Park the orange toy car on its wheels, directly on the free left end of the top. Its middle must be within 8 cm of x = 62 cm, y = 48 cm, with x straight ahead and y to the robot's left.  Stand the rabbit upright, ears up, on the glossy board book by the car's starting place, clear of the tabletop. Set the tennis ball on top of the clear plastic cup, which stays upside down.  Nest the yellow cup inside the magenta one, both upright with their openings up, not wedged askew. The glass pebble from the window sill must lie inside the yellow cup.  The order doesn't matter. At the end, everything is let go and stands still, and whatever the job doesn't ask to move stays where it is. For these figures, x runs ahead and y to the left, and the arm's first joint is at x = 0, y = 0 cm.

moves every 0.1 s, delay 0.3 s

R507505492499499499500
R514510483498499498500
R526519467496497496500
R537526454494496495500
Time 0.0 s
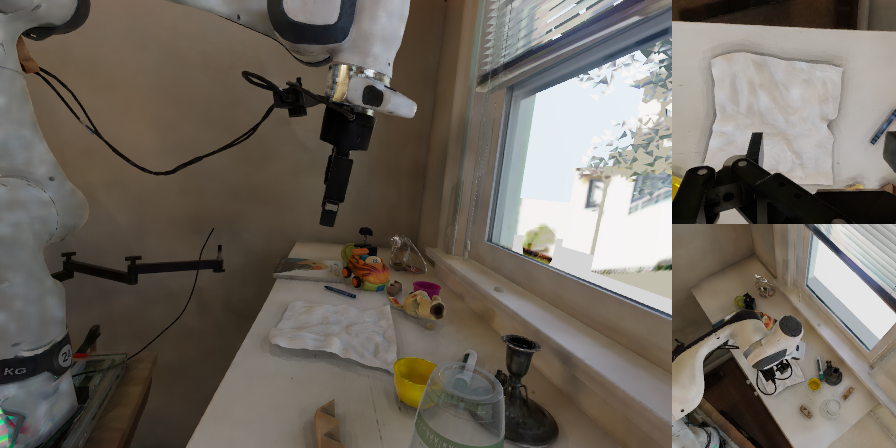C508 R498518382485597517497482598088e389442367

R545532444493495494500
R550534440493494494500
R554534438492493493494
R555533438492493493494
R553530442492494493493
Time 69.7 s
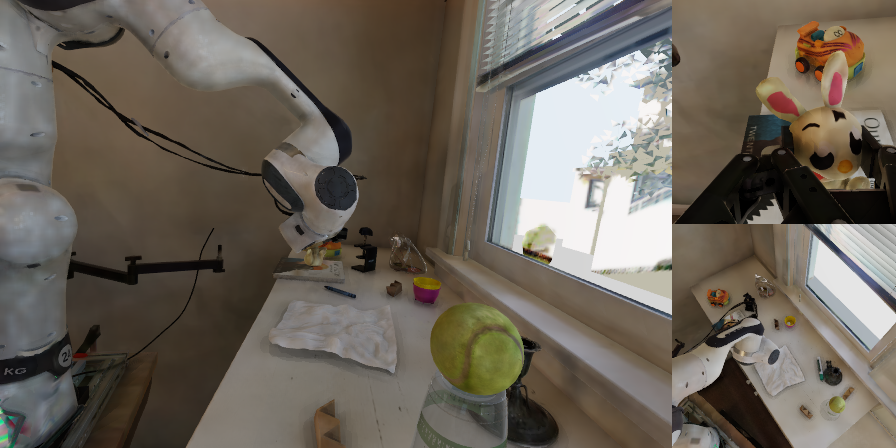C508 R488539460486536592599512510049e405444375

R502496513514498503490
R505497509510498501490
R506496507508498500490
R506495507507498500490
R506494508507498500490
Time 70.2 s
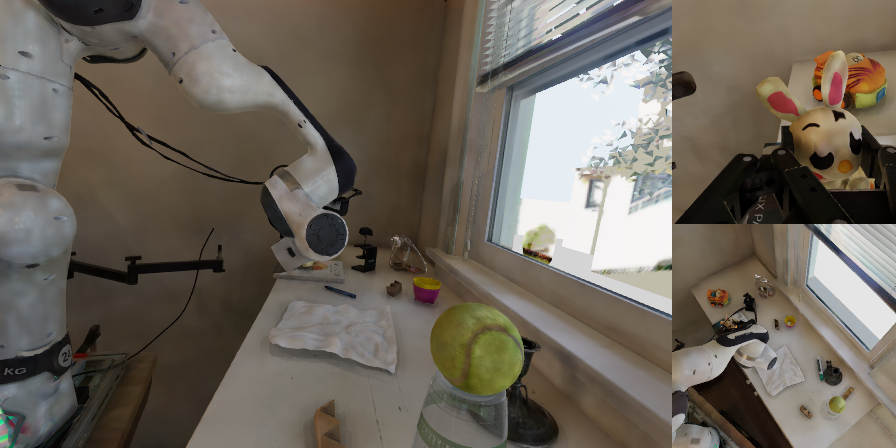C508 R484542466483519597598516514049e410446381

R506495508507498500490
R506494508506498500490
R506494508504498500490
R506494509503498500490
R506494509503498500490
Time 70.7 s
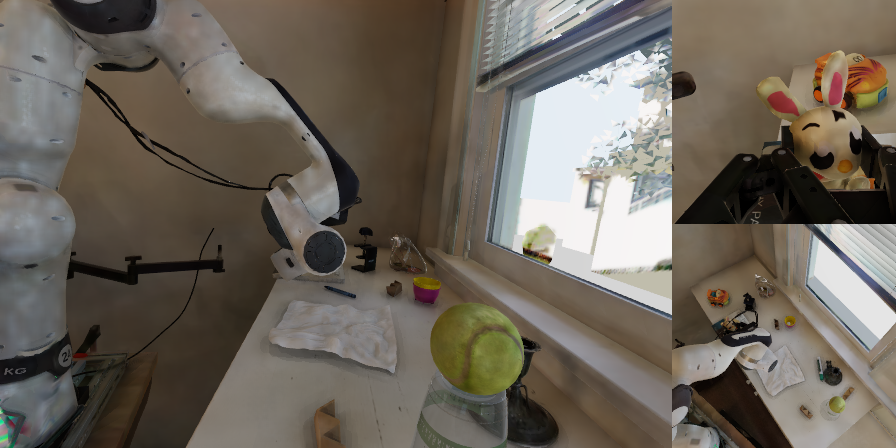C508 R484544466483515597598515514049e412447384

R506494509503498500490
R506494509503498499490
R506494508502498499490
R505494506
R505495503
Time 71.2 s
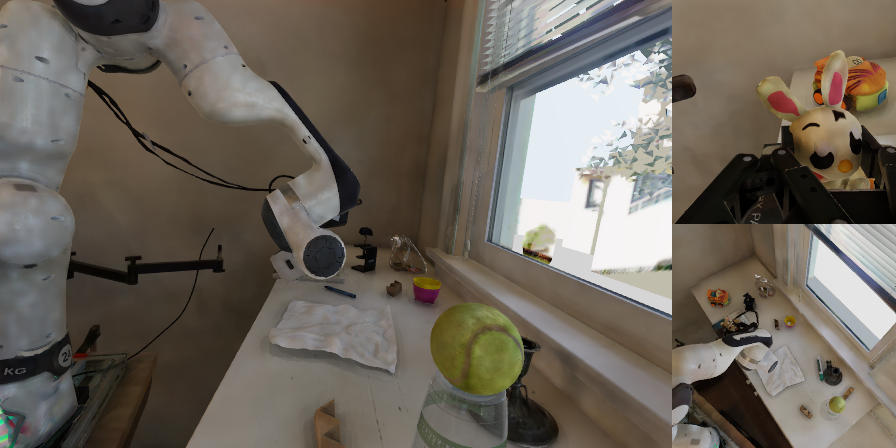C508 R484544466483513598598516515049e413448385

R503495500
R502496498
R500497498
R499498499
R498498500
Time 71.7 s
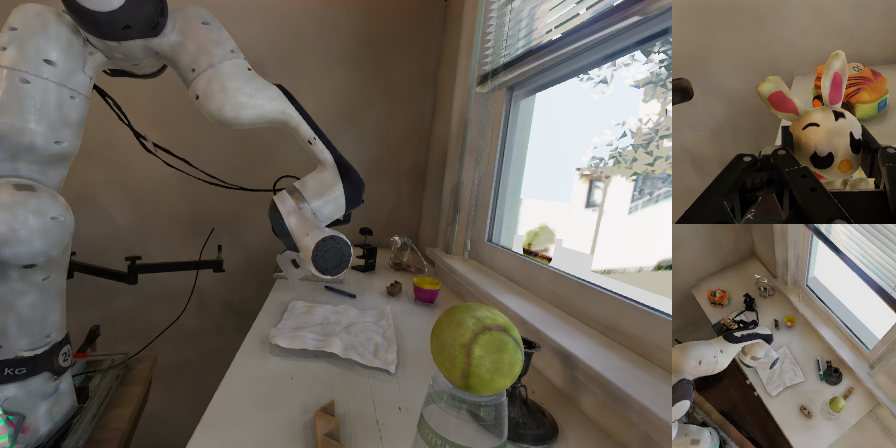C508 R486543468482513597598514517049e415449387

R498498500
R498498500
R498498500
R498498499
R498498499
R498498499
R498499499
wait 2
R498501499
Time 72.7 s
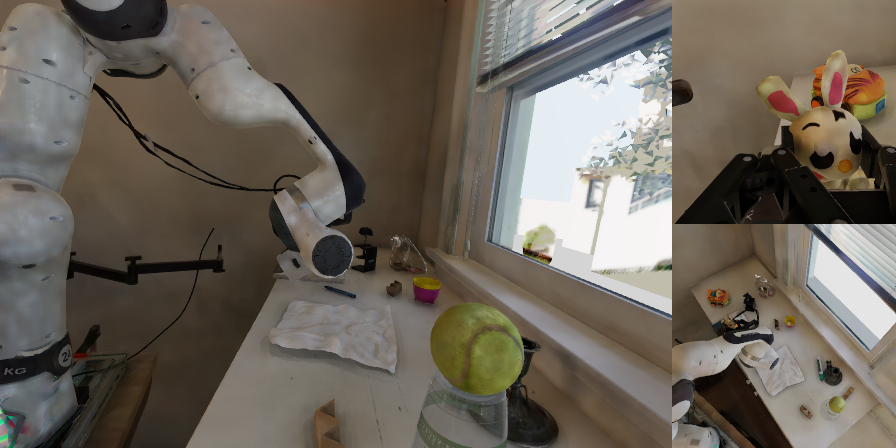C508 R486542468482512598598514516049e415449387

hold
hold
hold
hold
hold
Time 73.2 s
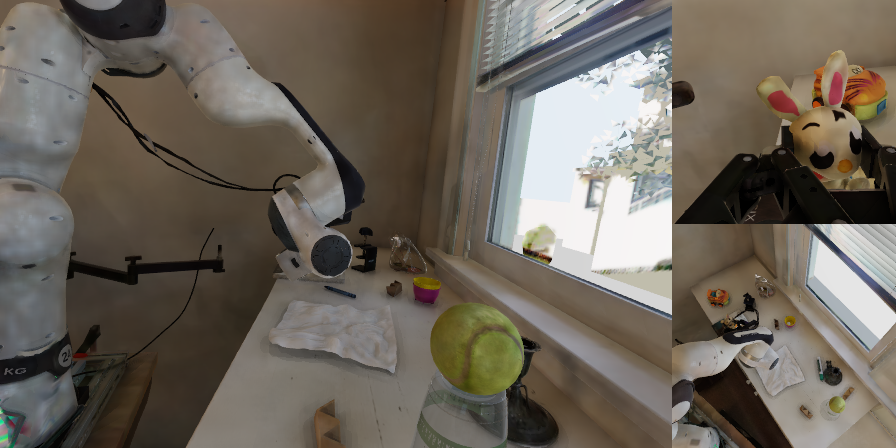C508 R485542468482512598598515516049e414449386

R501501500500500500540
R501501500500500500540
R501501500500500500540
R501501500500500500533
R501501500500500500524
R501501500500500500515
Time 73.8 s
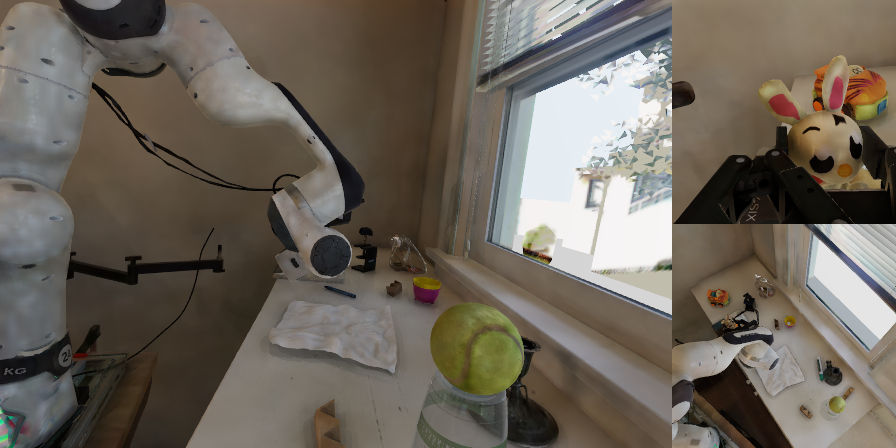C508 R485542468482512598598515516064e414449386

R501501500500500500506
hold
hold
hold
hold
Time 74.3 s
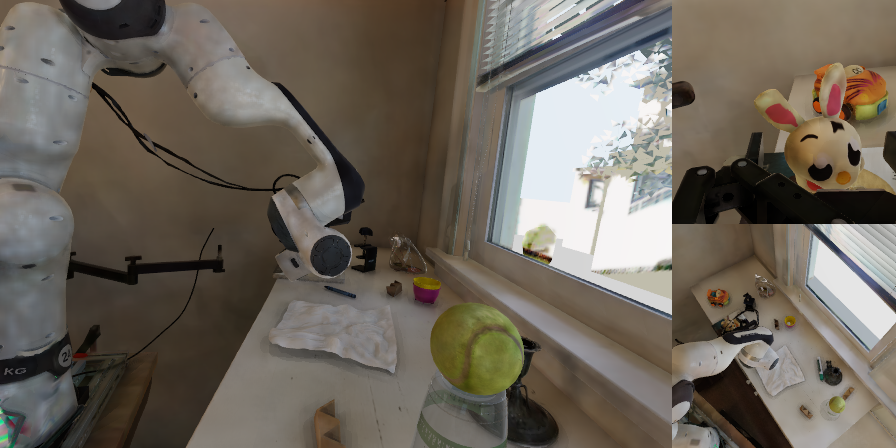C508 R485542468482512598598515516089e414448386

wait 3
R503499487
R505497474
R507484461
R507470453
R504461462
R501457474
R497468488
R495481496
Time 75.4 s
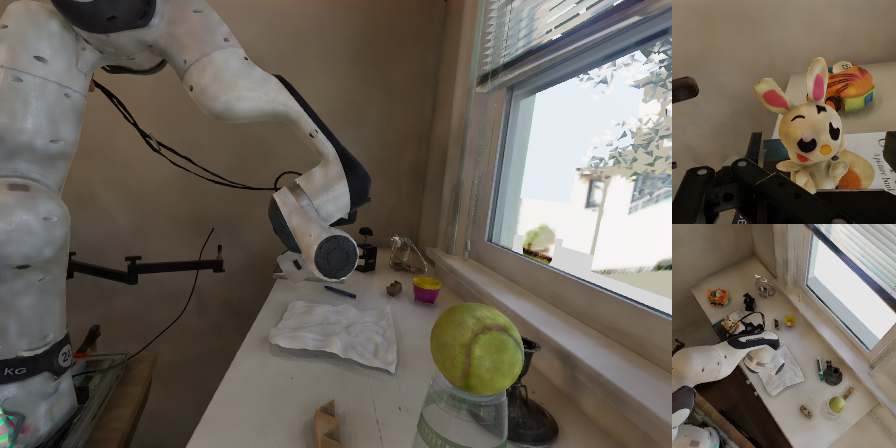C508 R489538456483512598598515515089e414448382

R495492499
R496499500
R496500500
R496500500
R496499500
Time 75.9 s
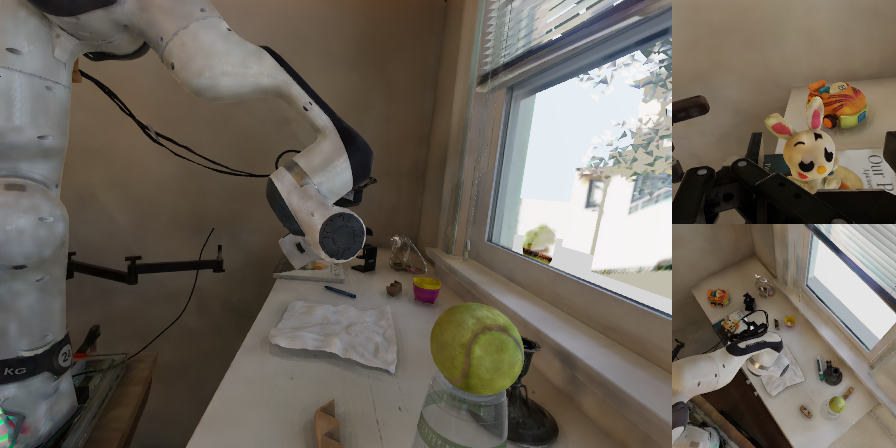C508 R489530453483511598598514516089e410445376

R497499500
R498498500
R499499500
R499499501
hold
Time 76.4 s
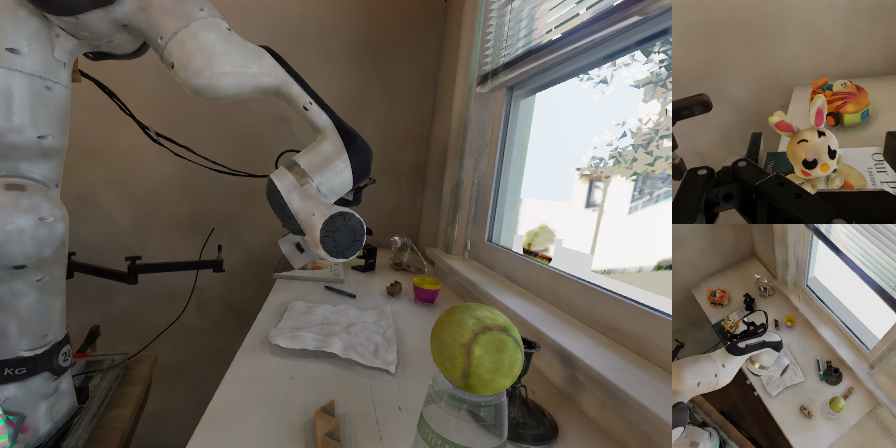C508 R489530452482512598597515517089e409445376

hold
hold
R501502499
R502501499
hold
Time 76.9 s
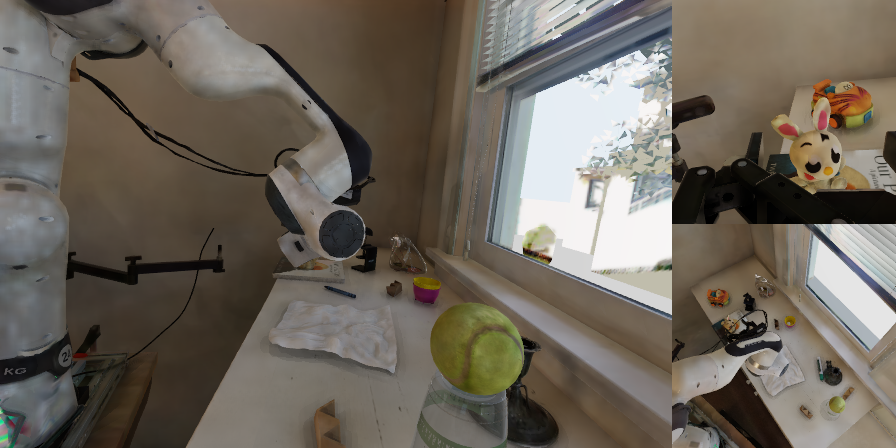C508 R488530453481512598597515517089e409445376

hold
hold
hold
hold
hold
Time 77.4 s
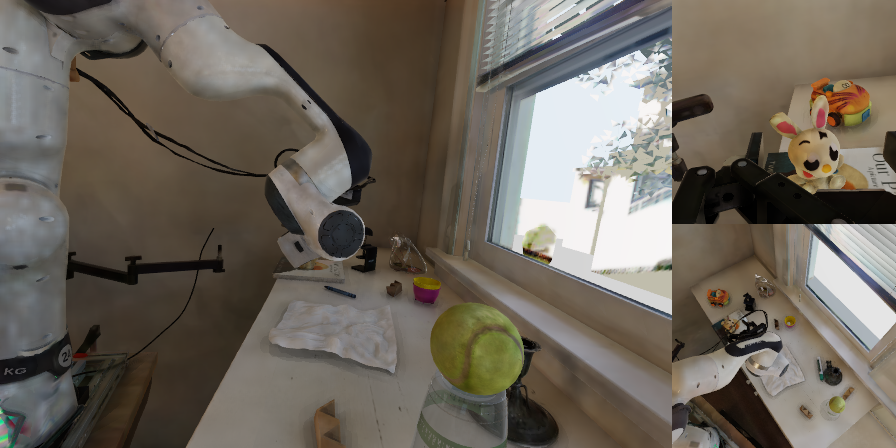C508 R488530452482512598598515516089e409445376

hold
hold
hold
hold
hold
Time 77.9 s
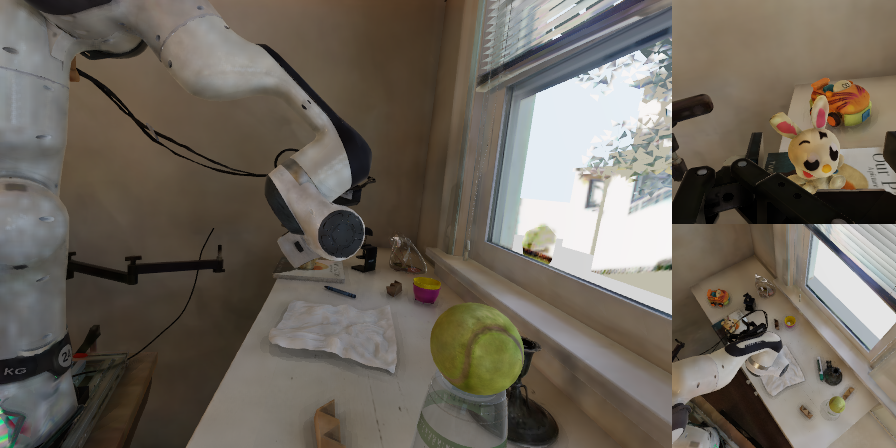C508 R488530452482512598597515516089e409445376

hold
hold
hold
hold
hold
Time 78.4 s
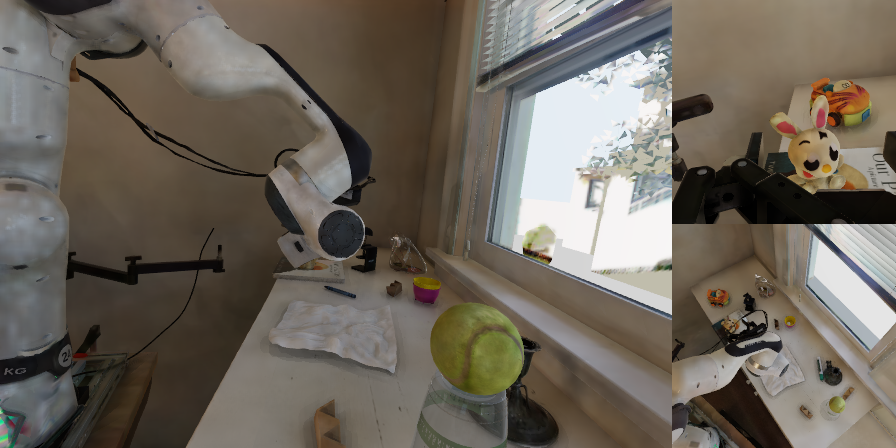C508 R488530452482512598598515516089e409445376

done
